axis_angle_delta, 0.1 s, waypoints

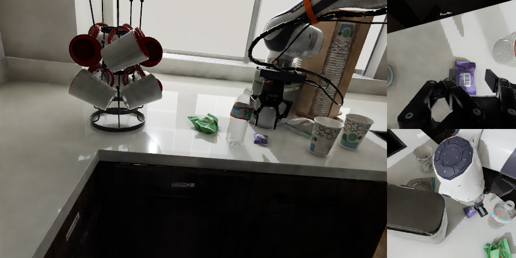R 510 -108 65, -17 28 -94, 85 52 0, 58. Camera 150 646 385, 61 -67 -41, -70 -70 11

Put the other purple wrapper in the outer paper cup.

position: -0.3 0.3 -2.5; rotation: -0.74 -0.59 -0.32 0.5; gripper: 5.8
